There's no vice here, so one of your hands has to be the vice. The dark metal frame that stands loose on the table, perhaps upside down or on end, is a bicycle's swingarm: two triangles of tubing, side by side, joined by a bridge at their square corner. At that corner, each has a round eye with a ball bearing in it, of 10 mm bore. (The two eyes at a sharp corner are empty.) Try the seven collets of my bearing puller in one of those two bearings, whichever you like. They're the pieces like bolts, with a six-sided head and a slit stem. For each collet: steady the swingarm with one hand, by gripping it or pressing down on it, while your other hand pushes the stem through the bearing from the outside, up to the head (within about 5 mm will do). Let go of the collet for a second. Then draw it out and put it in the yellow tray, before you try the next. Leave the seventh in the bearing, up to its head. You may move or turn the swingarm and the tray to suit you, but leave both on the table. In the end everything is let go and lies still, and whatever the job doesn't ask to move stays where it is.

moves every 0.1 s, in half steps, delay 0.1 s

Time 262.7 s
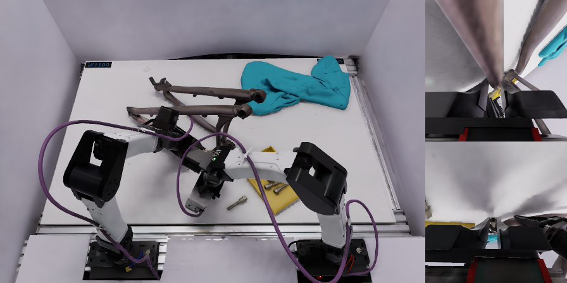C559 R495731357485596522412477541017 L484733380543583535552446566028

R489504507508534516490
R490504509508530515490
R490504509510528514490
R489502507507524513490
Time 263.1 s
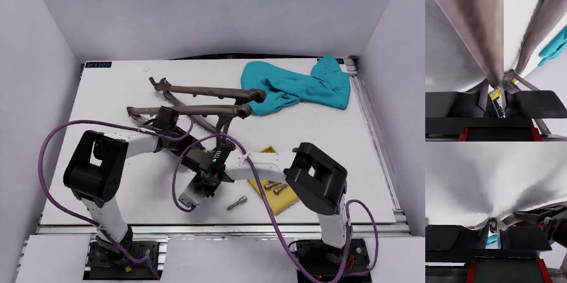C559 R494731359480594528421468553017 L484733380543583535552446566028

R493502506507520511490
R495502505506514507490
R497502505503510503490
R499502504502506501490
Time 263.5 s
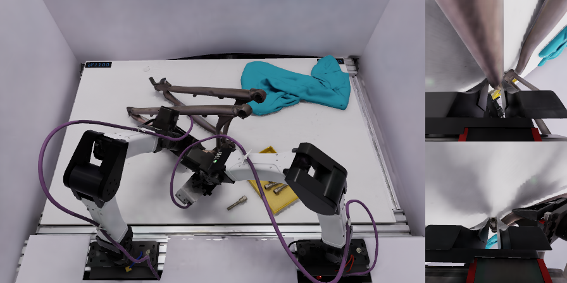C559 R493731360478592532427463558017 L484733380543583535552446566028

R499502504
R499502504
hold
hold
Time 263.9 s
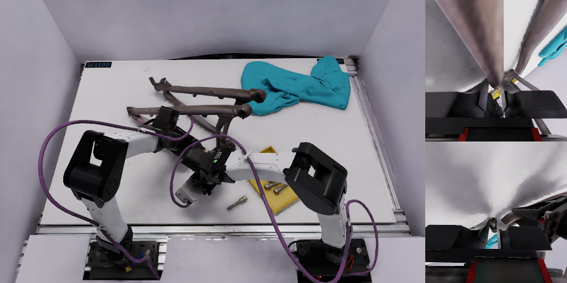C559 R493731361478592532428463559017 L484733380543583535552446566028

hold
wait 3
R504504509
R512506515
R519506524500500498490
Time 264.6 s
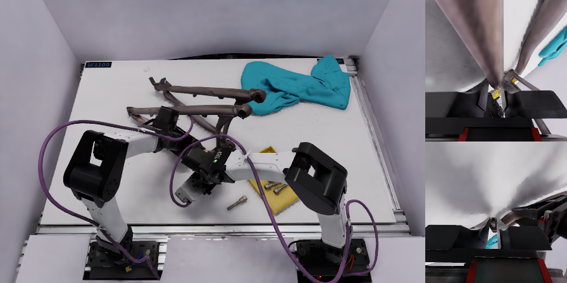C559 R493731361478592532429462559017 L484733380543583535552446566028

R522508531
R519506524
R515506519499496496490
R510506514499494496490
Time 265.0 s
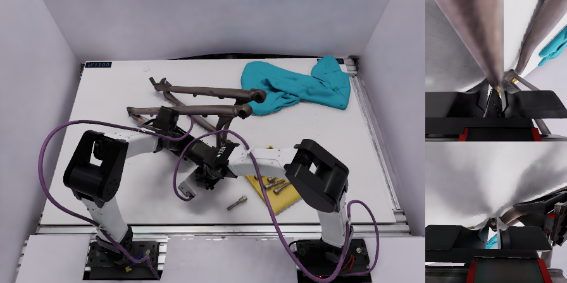C559 R496732365479592533431462562017 L484733379543583534552446566028

R510506514499492496490
R513506517499492496490
R512506515499492496490
R509506512499492496490
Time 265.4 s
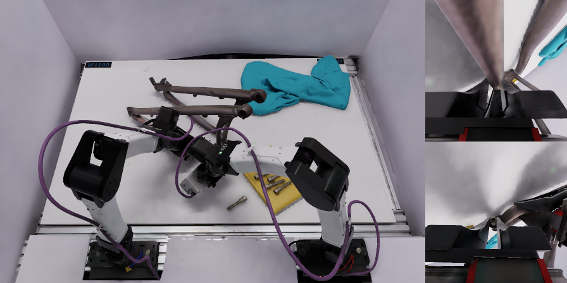C559 R498732367480592533431463562017 L484733379543583534552446566028

R504506507499490496490
R503506505499490496490
R501504504500492498490
R499504502500492498490
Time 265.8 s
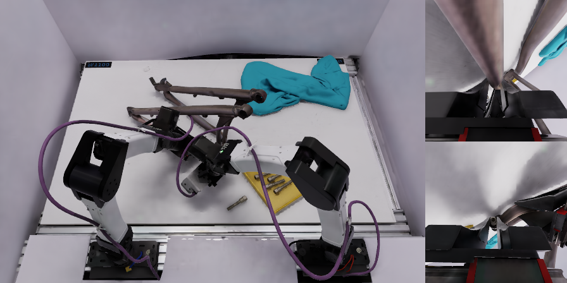C559 R498732368480592533431463562017 L484733379543583534552446566028

R500504502501492498490
R500504502500492498490
R500504502500492498490
R500504502500492498490
R500504502500492498490
R500504502500492498490
R499504502500494498490
R499504502
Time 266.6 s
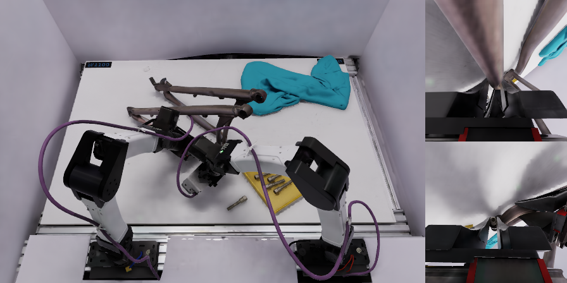C559 R499732368480593532429464561017 L484733379543583534552446566028

hold
R499502502
hold
hold
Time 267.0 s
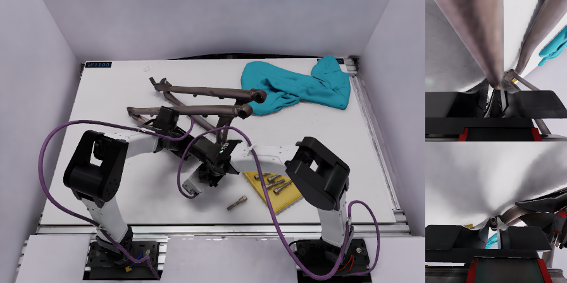C559 R499732368480593532428464560017 L484733379543583534552446566028

hold
R498502500
hold
R498502500500500502514
R498502500500500502507
R498502500500500502506
R492498502
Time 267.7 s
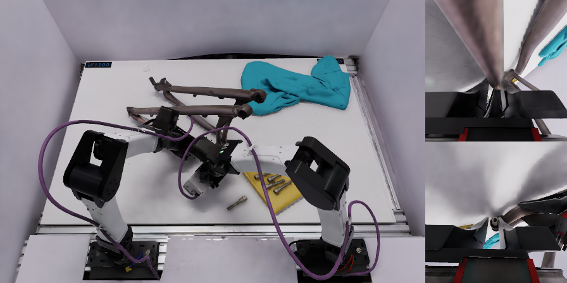C559 R499733367481593531427465559026 L484733380543583535552446566028

R494498501
R496498501
R496498501
R491496498
R489494497502500501500
R489494497502500501505
R489494497502500501505
R489494497
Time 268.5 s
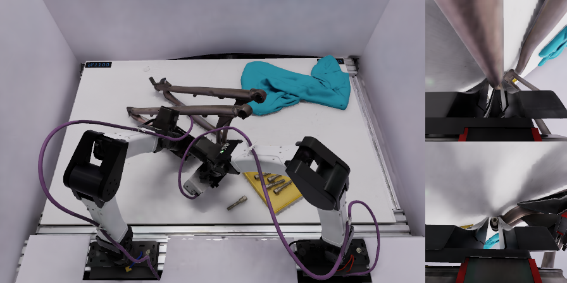C559 R499733367481593531427465559026 L484733380543583535552446566028

R487494499
R487494499
R487494499
R490494501
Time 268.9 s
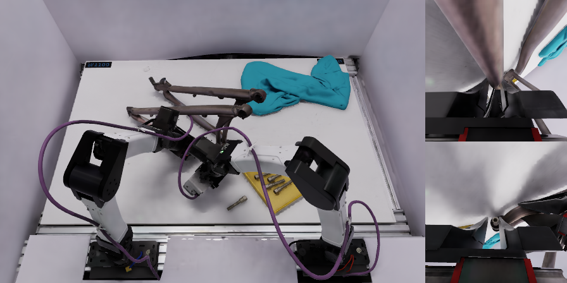C559 R499733367481593531428465560029 L484733380543583535552446566028

R490494501
R492494502
R492494502
R492494502
R492494502
R492494502
R492494502
R492494502
R492494502
R494494501
R494494501
R494494501
R494494501
R494494501
R496496499
R497496495500498498500
R497496495
R497496495
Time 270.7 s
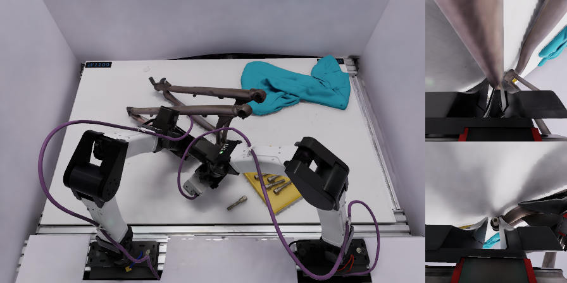C559 R499733367482593532428465560029 L484733380543583535552446566028

R500498498500500500500
R502500500
hold
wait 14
R502502500500500500472
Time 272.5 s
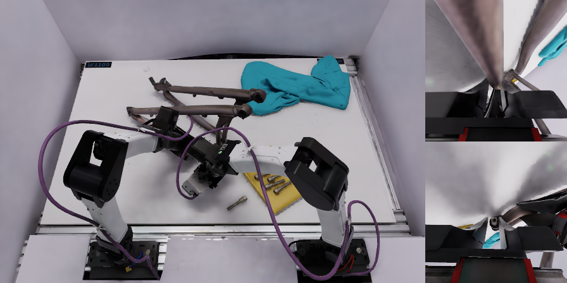C559 R499732367482593532428465560029 L484733380543583535552446566028

R502502500500500500472
R502502500500500500482
R503502497500500498484
R503502497500500498484
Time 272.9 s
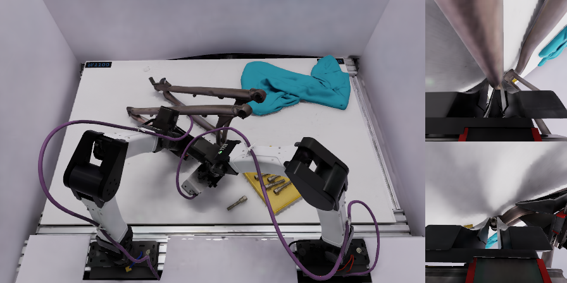C559 R498732367481593532428464560018 L484733380543583535552446566028

R503502497500500498484
R504500501
R504498501503500497490
R498496492
R492496484
R486494477
R480492470
R474492463502500501490
R474490463
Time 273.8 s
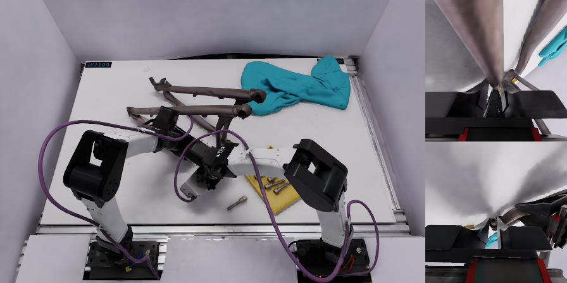C559 R497732365482592534427464559018 L484733379543583534552446566028

R473490466503504503490
R473490466503504505490
R470488464501504506490
R471488468501504506490
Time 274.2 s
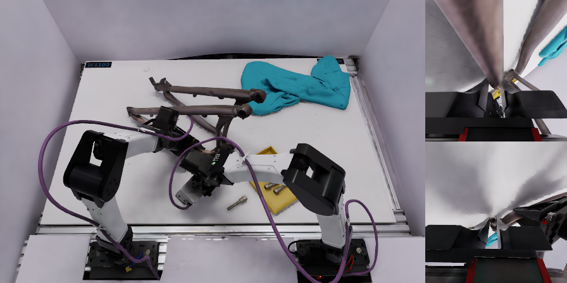C559 R493731360481592535427463558018 L484733379543583534552446566028

R475488473501504506490
R478488479503504505490
R479488483503502505490
R480486485505502505490
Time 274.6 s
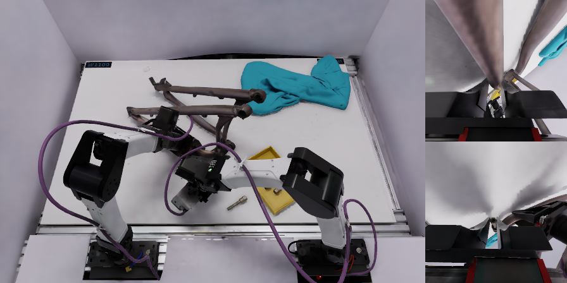C559 R491731356480592535428462558018 L484733379543583534552446566028

R480486487505502505490
R478486485506502507490
R479486489504502507490
R482486494503502505490
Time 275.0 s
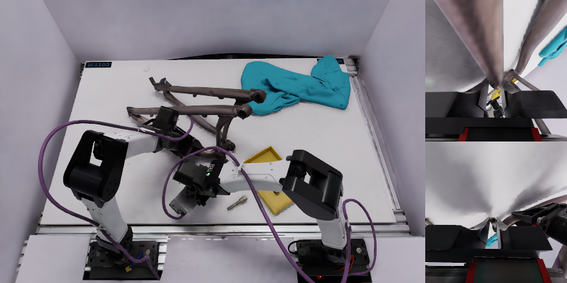C559 R490731353480591536428461558018 L484733379543583534552446566028

R485486500503502505490
R486486502503502505490
R486486502505502505490
R486486502505502505490
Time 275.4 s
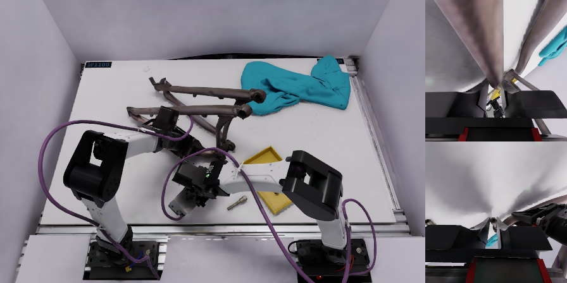C559 R489731352480591536429461559018 L484733379543583534552446566028

R486488502503500505490
R488490501
R494494501
R497496503
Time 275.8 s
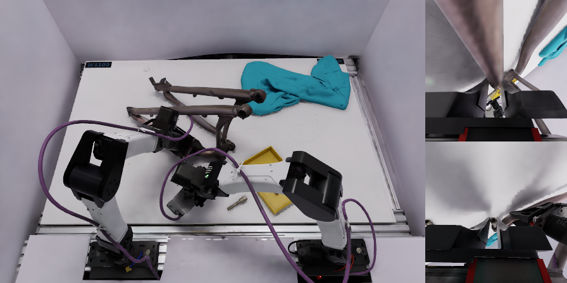C559 R488730352479590537429460558018 L484733379543583534552446566028

R497496503
R496496501
R496498501
hold
hold
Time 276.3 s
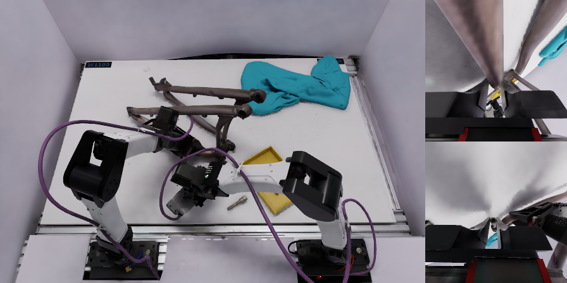C559 R488730353478590537430459558018 L484733379543583534552446566028

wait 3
R506480492500502498490
R510464483497504497490
R535450475492510492490
R562440468489514488490
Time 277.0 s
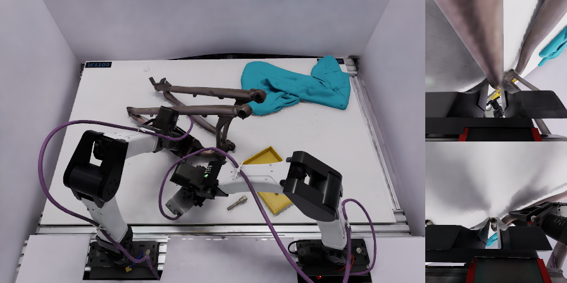C559 R487728352478590537430459559018 L484733379543583534552446566028

R571446470489514488490
R587458469486518485490
R599474468483520482490
R613486467478522479490
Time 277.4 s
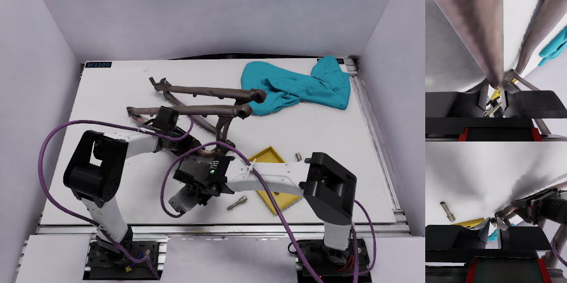C559 R494719349482592536433462564018 L484733379543583534552446566028

R602496470480518480490
R609506468478520479490
R615514466476522477490
R627518463473526476490
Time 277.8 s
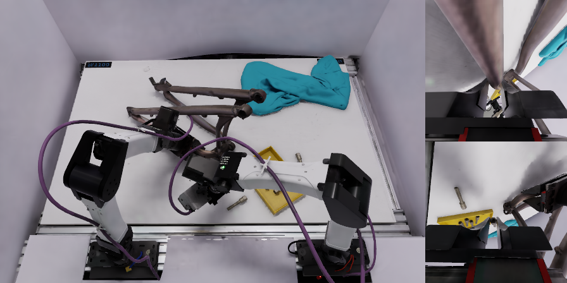C559 R504715346488594532437468571018 L484733379543583534552446566028

R611516467476522479490
R611518465476522479490
R612524463474522480490
R623532458471526476490
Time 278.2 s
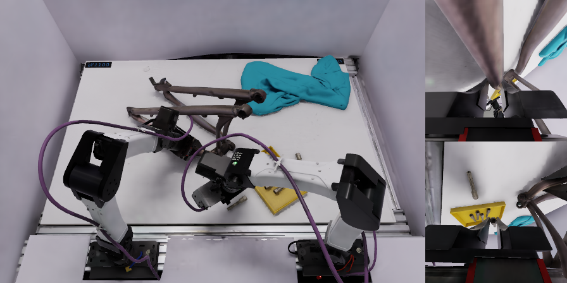C559 R516715344496596527444476579018 L484733379543583534552446566028

R610530462474522480490
R603538459476522479490
R598548456476520479490
R600556454476522477490
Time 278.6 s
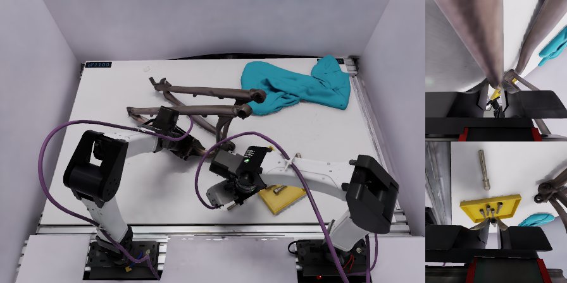C559 R528718342503598520451484586018 L484733379543583534552446566028

R583548460479518481490
R563546465482516486490
R550544469483512490490
R544546472485510491490
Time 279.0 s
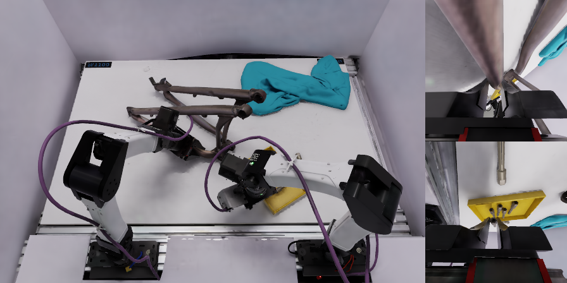C559 R537724339511598514456492590018 L484733379543583534552446566028

R543544473485510491490
R537540474487508491490
R533538477487508491490
R531538478487506491490
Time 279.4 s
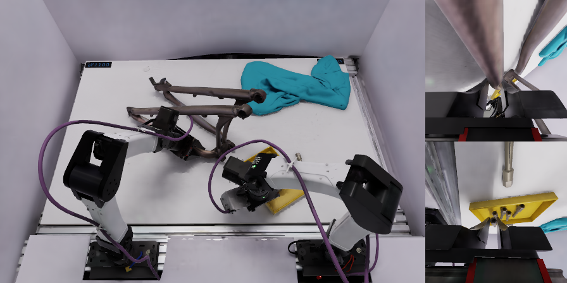C559 R539728338512598513459493591018 L484733379543583534552446566028

R531538478487506489490
R533540475484506487490
R535540475484506487490
R535536475484504487490
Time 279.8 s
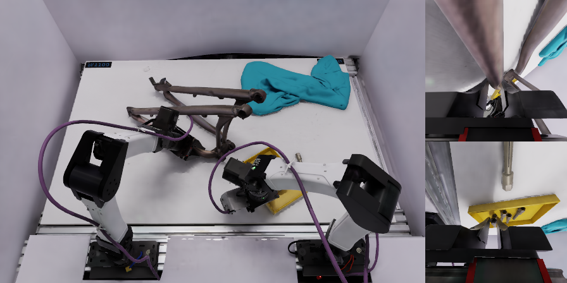C559 R539730338511598513460492591018 L484733379543583534552446566028

R535530475487504489490
R533524477487504489490
R533522475486504487490
R535522475484504487490
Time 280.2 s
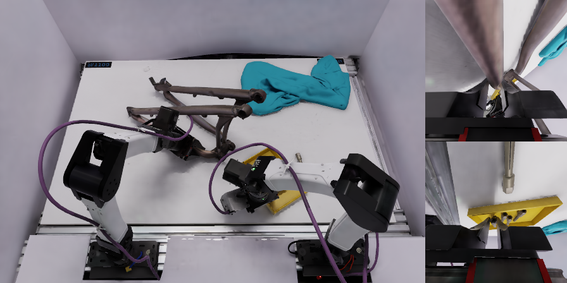C559 R539732338511599513460492591018 L484733379543583534552446566028

R535522475484504487490
R533518477487504489490
R526512481489502490490
R515504488494502493490
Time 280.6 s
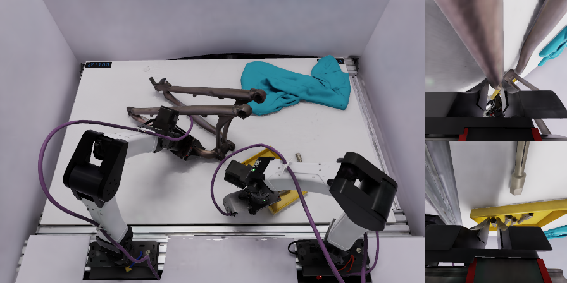C559 R542734336514599509461497592018 L484733379543583534552446566028

R509500494
R503498497
hold
hold
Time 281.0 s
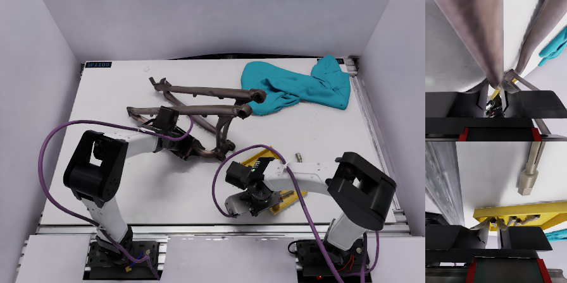C559 R544735335517598507462500592018 L484733379543583534552446566028

hold
hold
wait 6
R499500502500498502514
R499500502500498502511
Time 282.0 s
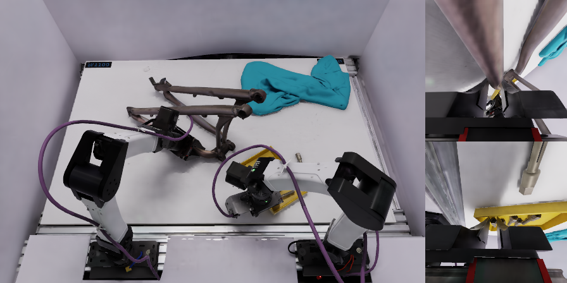C559 R544734335517598506462501592018 L484733379543583534552446566028

R499500502500500502510
hold
hold
hold
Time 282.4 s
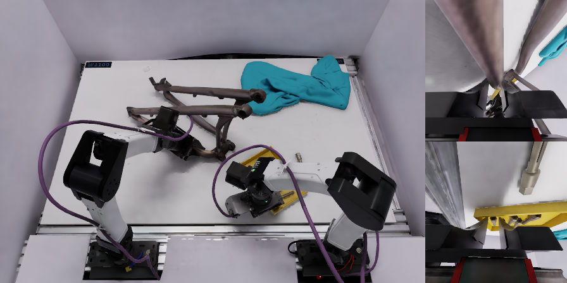C559 R544734335517598506462501592028 L484733379543583534552446566028

R498494500
R498486500
R498476500
R499464502
R492454502502510501514
R490450502504520499514
R490458501503536497511
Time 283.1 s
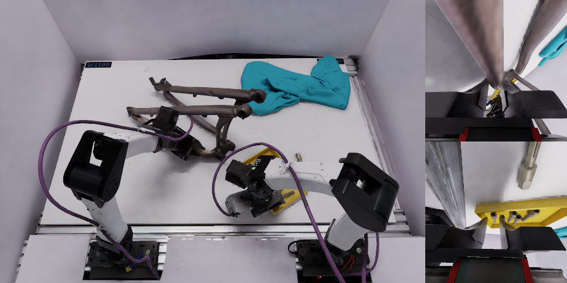C559 R543731335517598506463500593036 L484733379543583534552446566028

R493468496505548495500
R496480491504556493500
R497490488506560490500
R495490489506562490500
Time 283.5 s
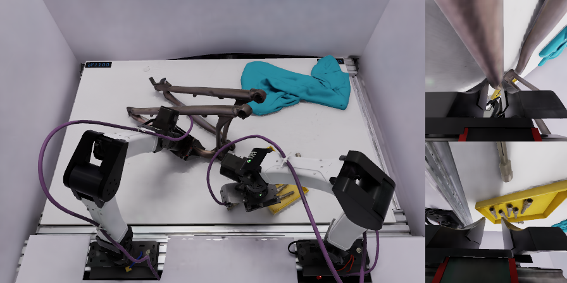C559 R541726335518598506481498598042 L484733379543583534552446566028

R494490491508564492500
R490486492511564493500
R490486492513564495500
R489486490513564495500
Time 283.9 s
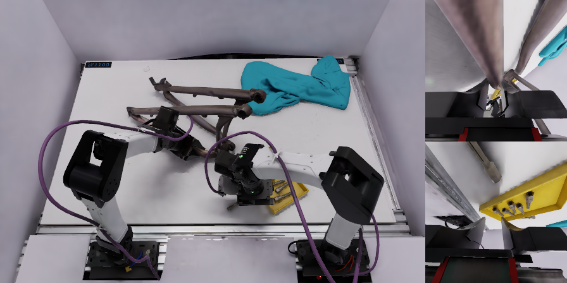C559 R539725334522598503509495599042 L484733379543583534552446566028

R487486491513564495500
R488486493513564495500
R486484493513564495500
R488484493514564497500
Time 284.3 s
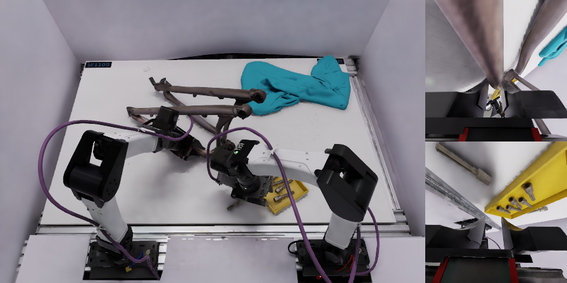C559 R536724333523597503536489593042 L484733379543583534552446566028

R485484491514566498500
R485486491515564500500
R485486491515564500500
R483488492515564502500
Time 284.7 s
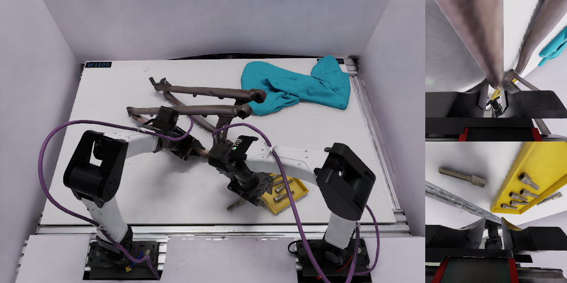C559 R533722332523597502560484578042 L484733379543583534552446566028

R483488492516564504500
R482488492515564509500
R480488493515564511500
R480486495514564515500
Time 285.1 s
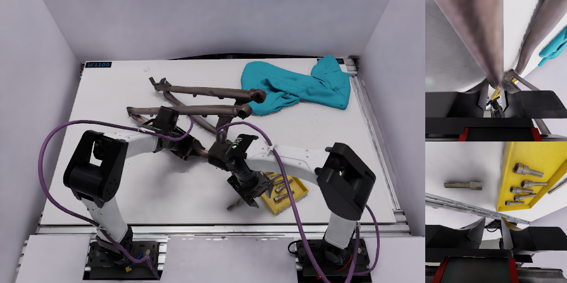C559 R531721331523597502579480558042 L484733379543583534552446566028

R480486495515564519500
R481490497516562521500
R484496494514562521500
R484502494512562522500
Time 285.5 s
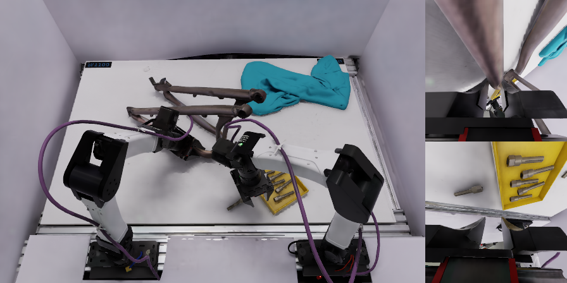C559 R529720330517599503593483532042 L484733379543583534552446566028

R484506496512562522500
R481508499510562524500
R480508501511560526500
R480508503507560527500
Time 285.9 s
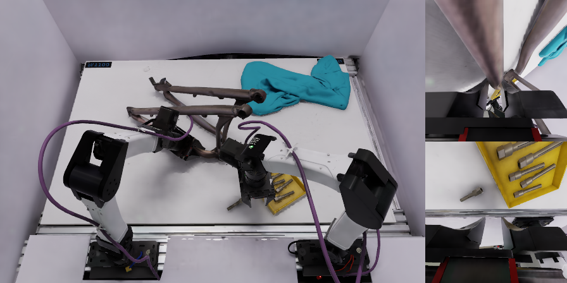C559 R528721329510599504599490505042 L484733379543583534552446566028

R478508504507560527500
R477508506505560528500
R477510506503560528500
R478512510499562527500
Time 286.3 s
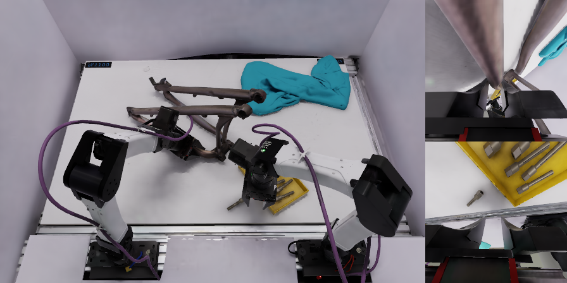C559 R527722328501600504598500479042 L484733379543583534552446566028

R478512512497562528500
R475510517494560526500
R476510519494560524500
R475508523489558521500
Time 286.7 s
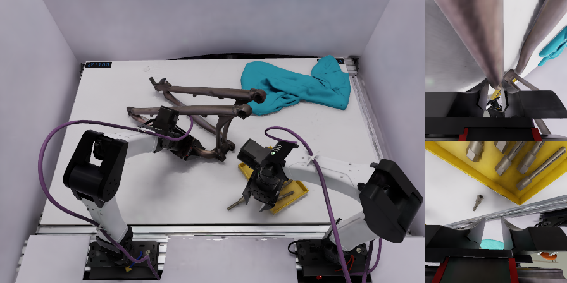C559 R527724329492600503587508452042 L484733379543583534552446566028

R476508527486558518500
R477508531483556513500
R481512530481550507500
R484514525480542503500
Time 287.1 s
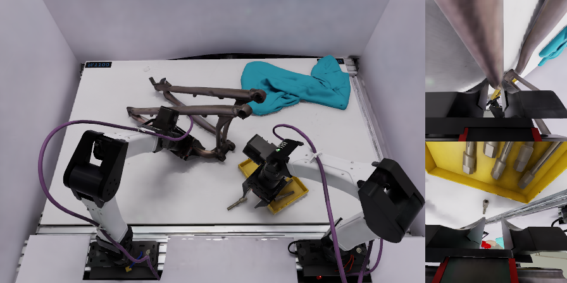C559 R525725333487599500571510430042 L484733379543583534552446566028

R482508525484532504500
R478502528491524504500
R478500528493520504500
R482504525492518502500
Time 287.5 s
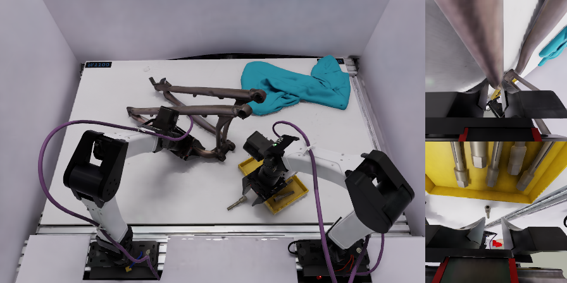C559 R524728335487599494560503420042 L484733379543583534552446566028

R483504523492516500500
R486502518494512501500
R489500513496508501500
R492496508497506503500
